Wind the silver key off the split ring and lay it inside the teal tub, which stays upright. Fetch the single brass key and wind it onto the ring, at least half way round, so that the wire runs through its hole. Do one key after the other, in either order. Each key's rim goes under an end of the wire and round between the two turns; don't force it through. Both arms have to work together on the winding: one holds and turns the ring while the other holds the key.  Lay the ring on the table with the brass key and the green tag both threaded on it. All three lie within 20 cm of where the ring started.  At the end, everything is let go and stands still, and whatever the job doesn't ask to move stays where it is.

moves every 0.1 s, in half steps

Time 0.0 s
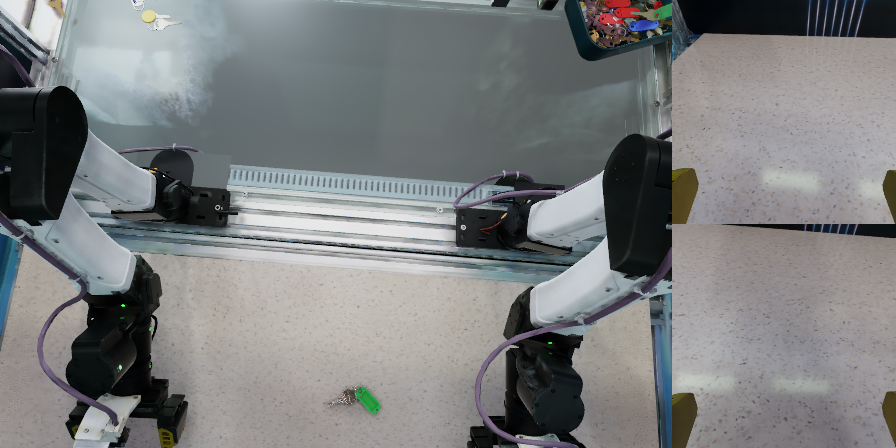C578 R425673200491541409401492506093 L566668187503531405400502497093

L484504501504504496460
L468510505507510491460
L427520512516522479460
L397526518524532468469
L372526534528544454478
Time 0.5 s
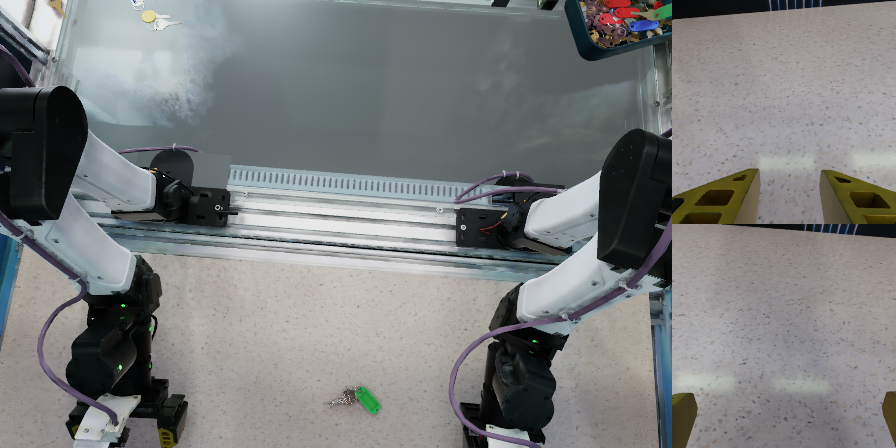C578 R425673200491541409401492506093 L553673191492540409401510513026

L365522545528548446493
L371520568527554436500
L378516582525556430500
L396510601520560424500
L407506612516562421500
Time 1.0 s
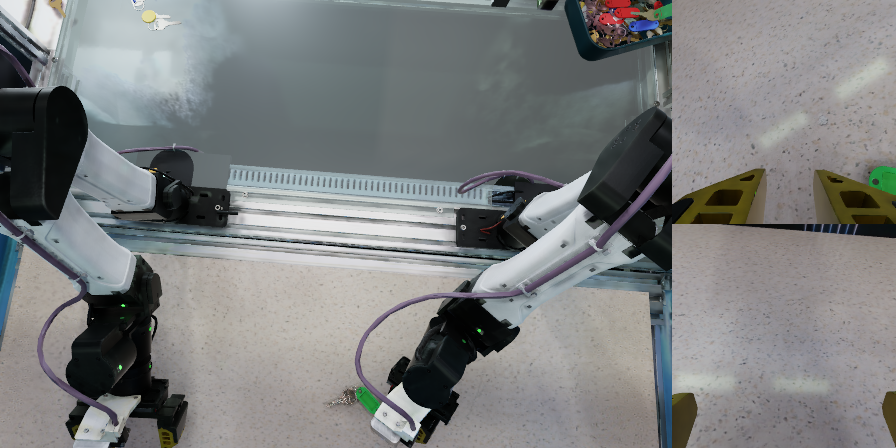C578 R425673200491541409401492506093 L523679207475561425425537555023

L431500618510562421500
L449494614506560423500
L479488586501546436500
L495482561498532450500
L510482527495516466500
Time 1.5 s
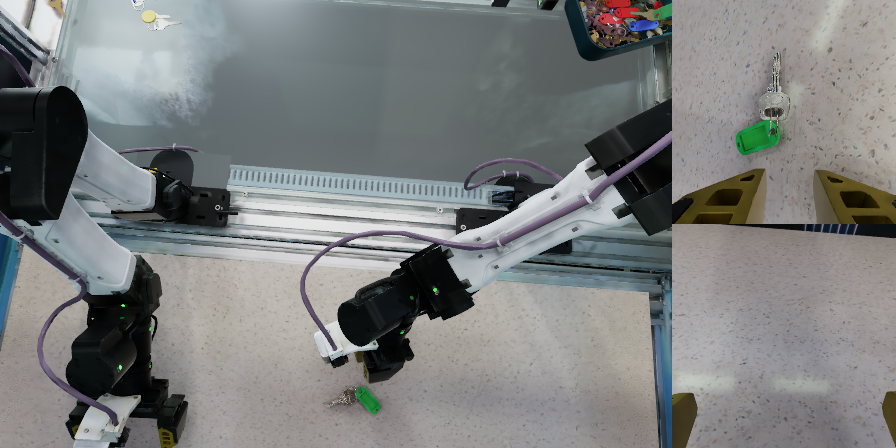C578 R425673200491541409401492506093 L512680228475575439467553578023

L513478507492506481500
L510474495491502489500
L503470492492502495500
L499470492492500499500
L497468492492500501500
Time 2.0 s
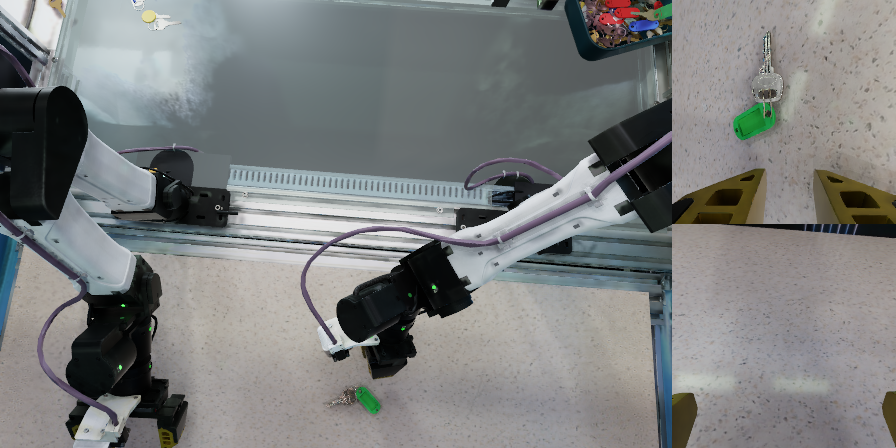C578 R425673200491541409401492506093 L514680229479576438472556578023

L495472492492500501500
L496482494
L500494498
hold
hold
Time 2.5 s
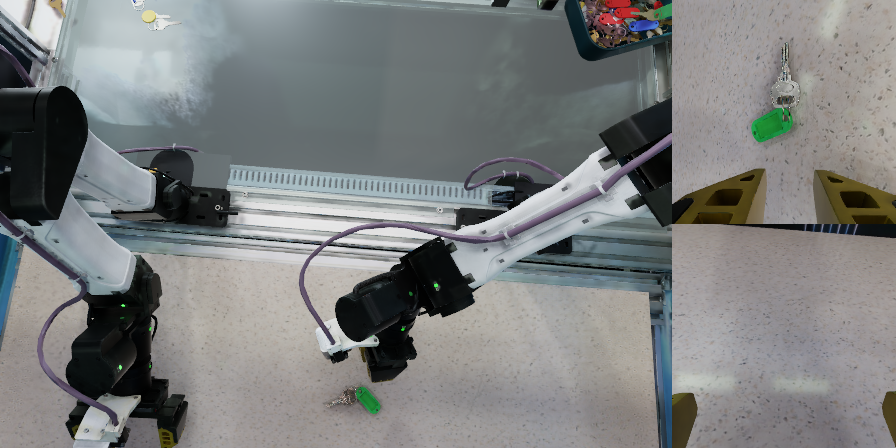C578 R425673200491541409401492506093 L514677228479574436472558576023

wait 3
L491506491
L484512479
L480516472
L478524470
L482526469502498504500
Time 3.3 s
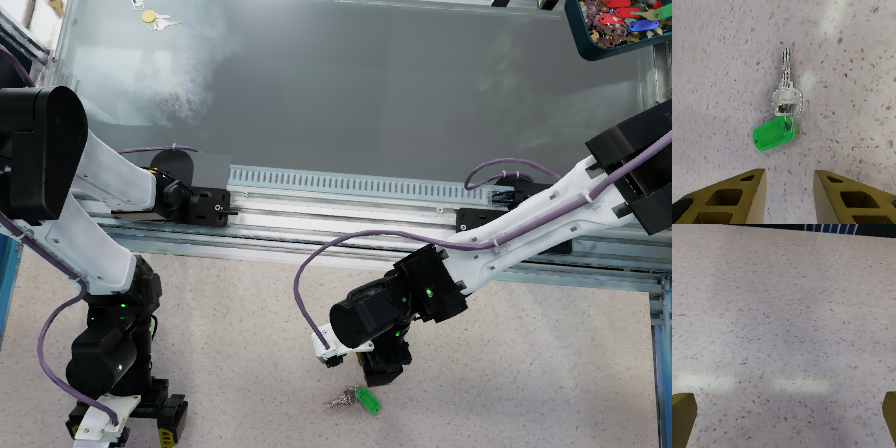C578 R425673200491541409401492506093 L513679226481574436474559576023

L480522472
L476518474501500508500
L476514480501500508500
L478516482503500508500
L480518481502500506500
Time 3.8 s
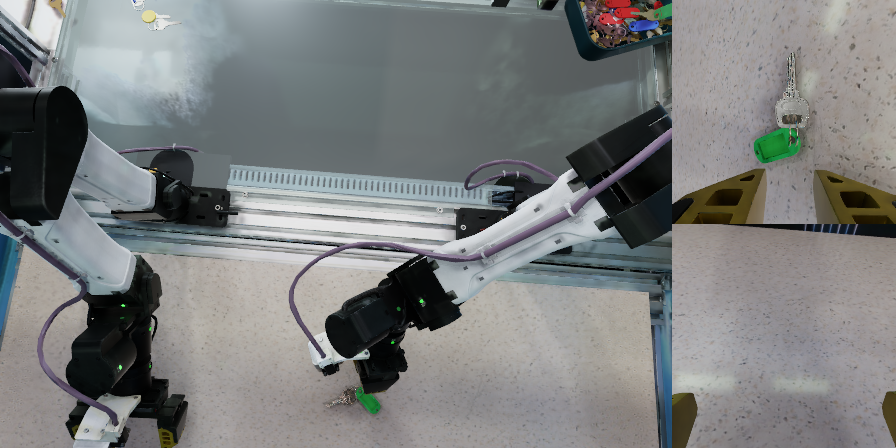C578 R425673200491541409401492506093 L511680223481574436473559576023

L482520479502500506500
L485520483502502506500
L485516487502502506500
L485512491503502508500
L485514491503502508500
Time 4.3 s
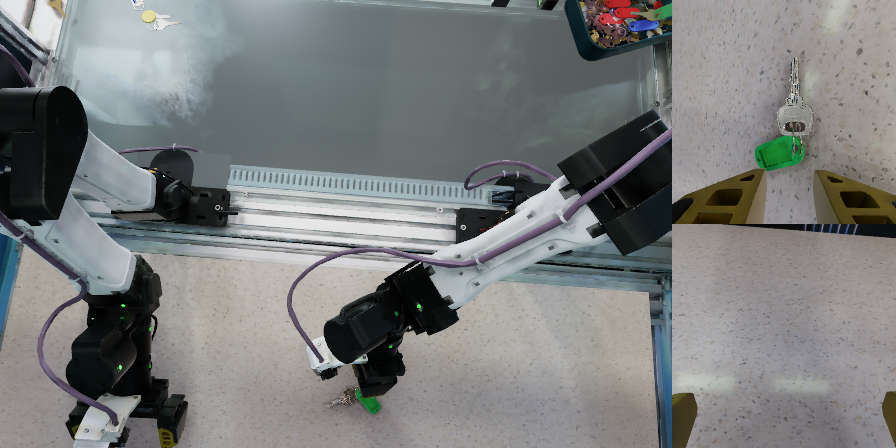C578 R425673200491541409401492506093 L511681222481574435473559576023

L487514493502500506500
L489514493502500506500
L492512495
L494506494
L496502498
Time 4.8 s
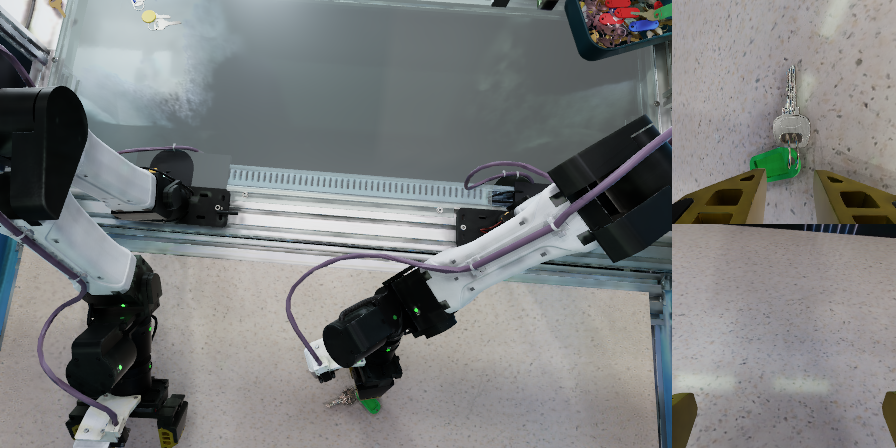C578 R425673200491541409401492506093 L509683221479574436472558576023

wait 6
L502504502
hold
hold
hold
hold
L502502500
L502504498
L504510494
L503512492
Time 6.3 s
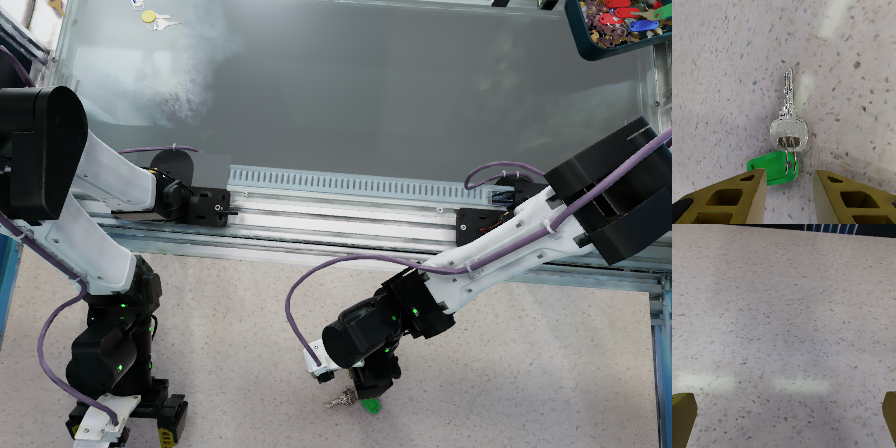C578 R425673200491541409401492506093 L509684220479574436472558577023

L501514488
L499512486
L499512488
L497508490
L498502494
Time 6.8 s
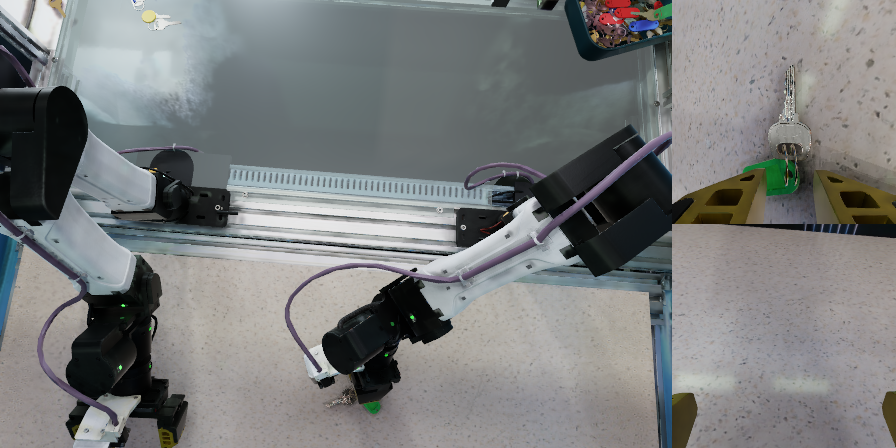C578 R425673200491541409401492506093 L509686219480574436471558576023

L498500496
hold
hold
hold
hold
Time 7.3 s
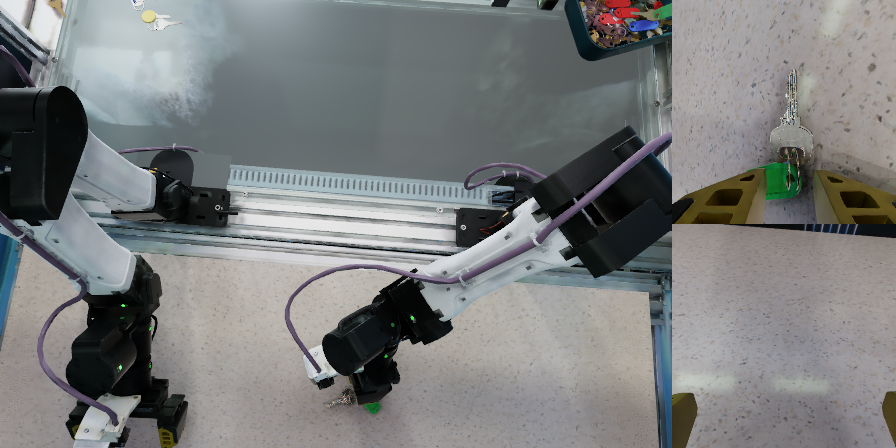C578 R425673200491541409401492506093 L509686218479574436471558576023

hold
hold
hold
L502502500
L502502498
L502504496
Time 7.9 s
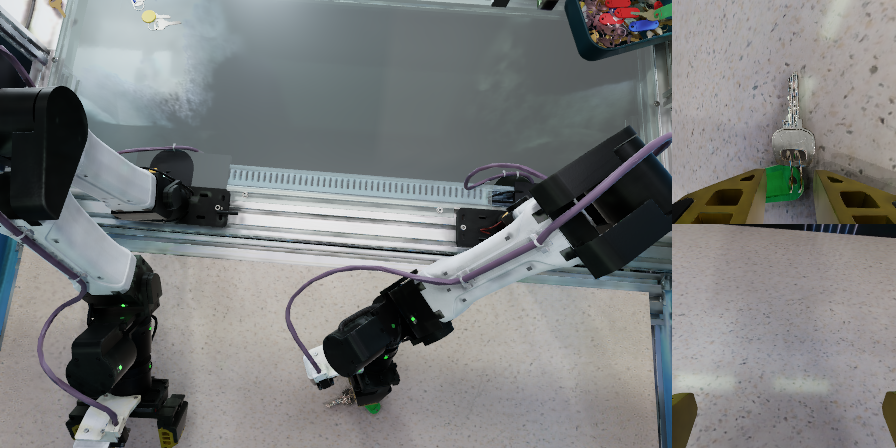C578 R425673200491541409401492506093 L509686218479574436472558576023

L502504496
L500504498
hold
hold
hold
L498502500500500500477
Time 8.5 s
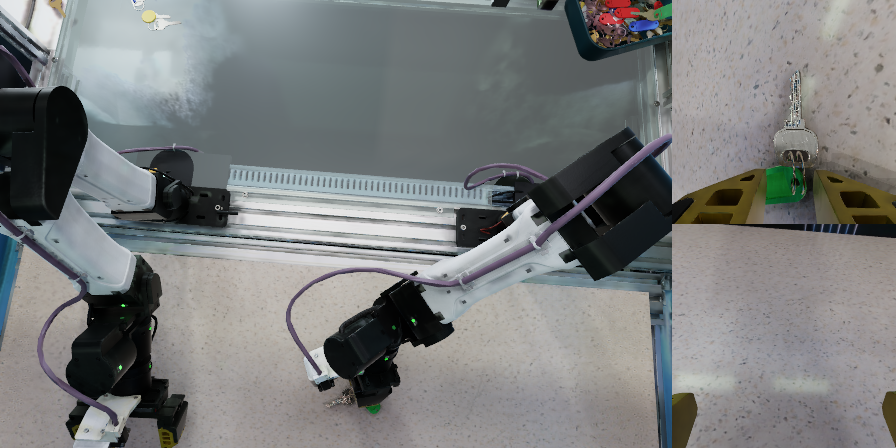C578 R425673200491541409401492506093 L509686217479574436472558576015

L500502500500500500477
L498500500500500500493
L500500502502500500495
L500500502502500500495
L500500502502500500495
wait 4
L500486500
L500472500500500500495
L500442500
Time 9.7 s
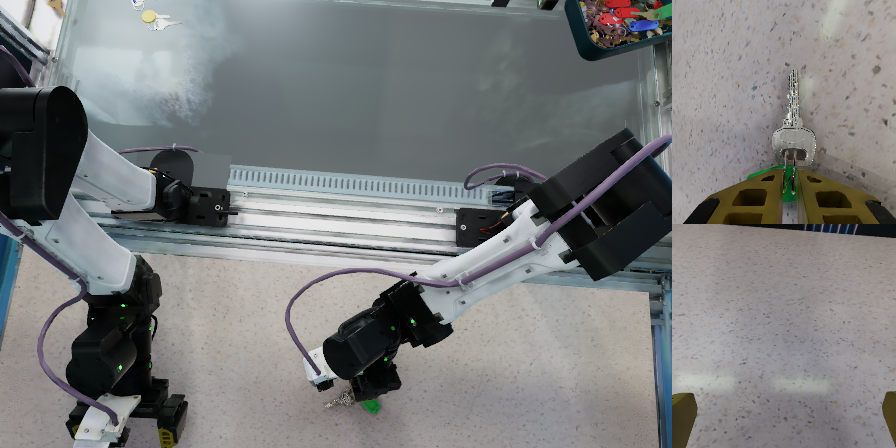C578 R425673200491541409401492506093 L509686218479575437472557577006

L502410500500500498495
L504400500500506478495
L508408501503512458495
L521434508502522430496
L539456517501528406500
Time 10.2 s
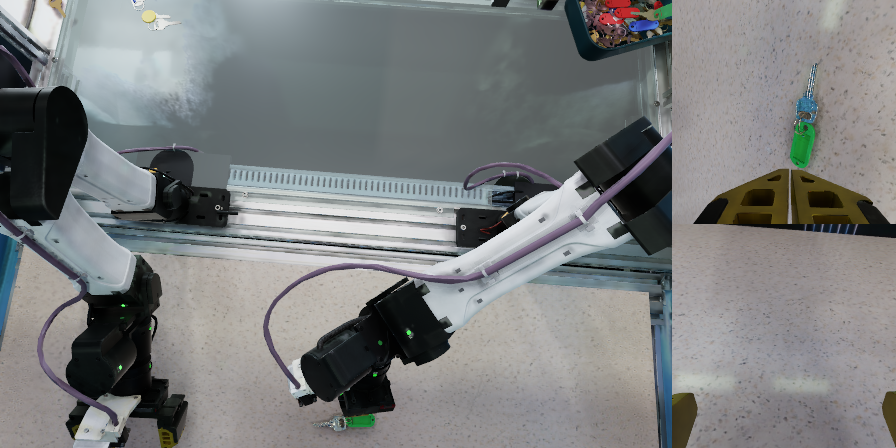C578 R425673200491541409401492506093 L505668215485577438484560578000

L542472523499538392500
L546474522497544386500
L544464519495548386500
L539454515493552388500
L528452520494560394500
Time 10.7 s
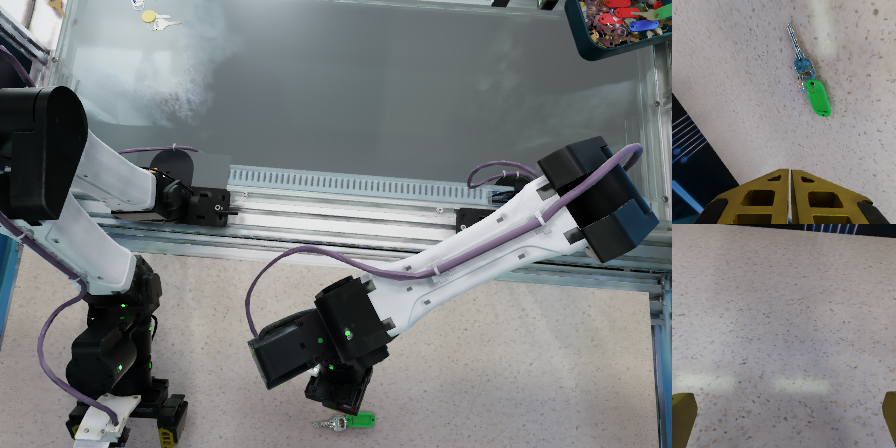C578 R425673200491541409401492506093 L505663217509577437534557575000

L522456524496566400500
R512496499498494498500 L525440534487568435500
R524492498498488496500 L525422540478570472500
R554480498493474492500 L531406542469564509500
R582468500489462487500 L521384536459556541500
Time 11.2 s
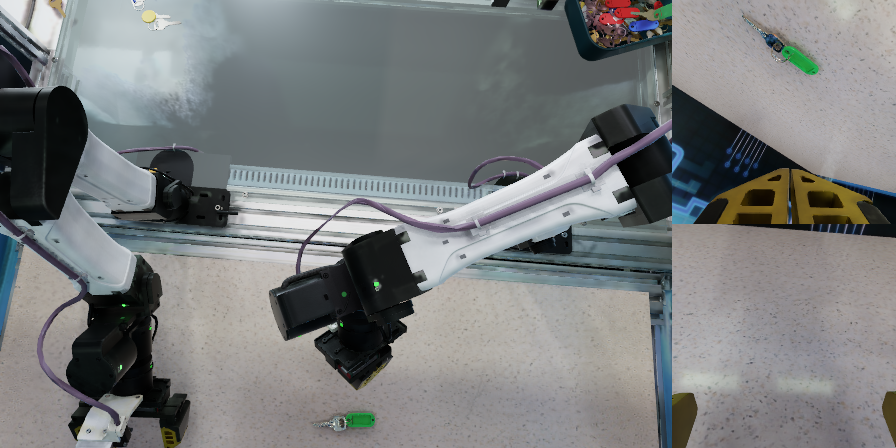C578 R427673200496541409400493502093 L511654226501570429577545546000

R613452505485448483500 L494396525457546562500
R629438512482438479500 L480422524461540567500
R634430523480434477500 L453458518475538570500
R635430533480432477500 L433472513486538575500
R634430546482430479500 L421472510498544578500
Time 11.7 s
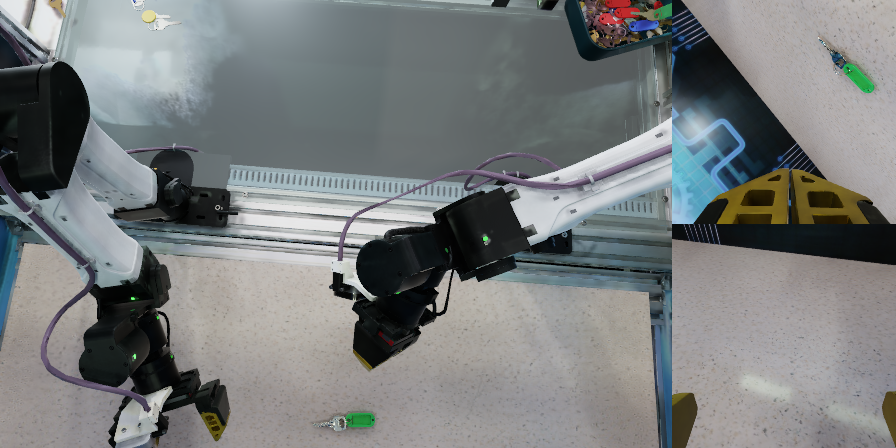C578 R447666201528533410404502471093 L510649231465555424565573522000

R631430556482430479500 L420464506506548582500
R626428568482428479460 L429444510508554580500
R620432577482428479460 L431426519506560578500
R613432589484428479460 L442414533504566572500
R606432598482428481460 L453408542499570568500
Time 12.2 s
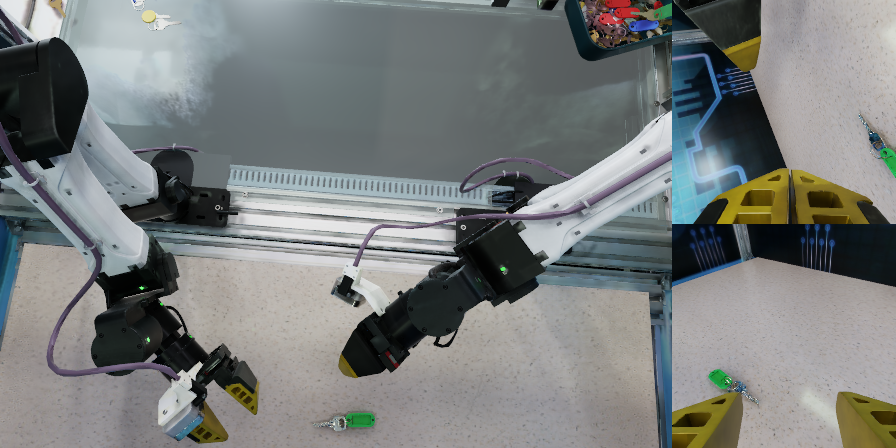C578 R471655213568521430427508432036 L502650230427541446537591520000

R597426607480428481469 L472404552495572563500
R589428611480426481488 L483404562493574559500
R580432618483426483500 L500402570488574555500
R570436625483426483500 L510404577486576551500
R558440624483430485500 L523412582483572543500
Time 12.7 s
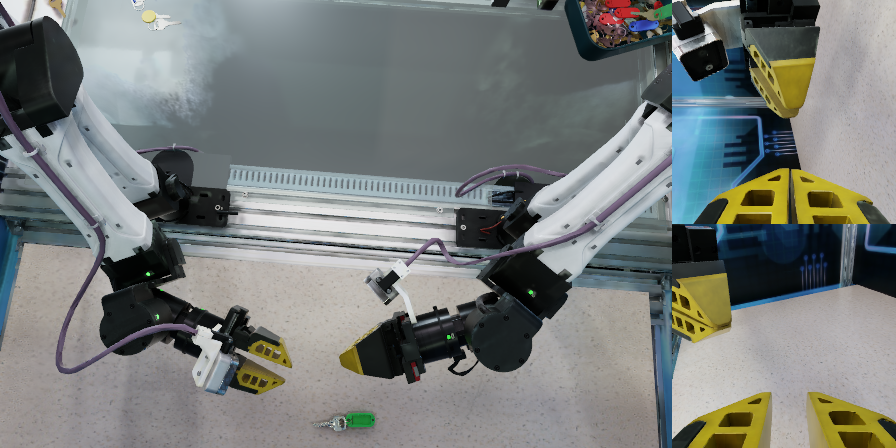C578 R485646230591510459459507409015 L501641234406520474517598514000

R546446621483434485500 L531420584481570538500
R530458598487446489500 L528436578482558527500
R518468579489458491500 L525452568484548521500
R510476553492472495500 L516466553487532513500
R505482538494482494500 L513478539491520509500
